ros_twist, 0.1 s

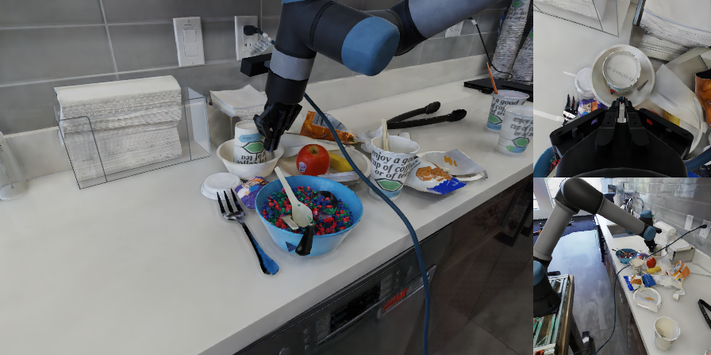R 714 315 92, 25 7 -97, 29 -96 0, 9. Camera 194 658 361, 73 -47 -50, -54 -84 0

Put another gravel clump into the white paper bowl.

twist: {linear: {x: 0.002, y: 0.000, z: -0.023}, angular: {x: 0.00, y: 0.00, z: 0.00}}
gripper: {position: 0.000}
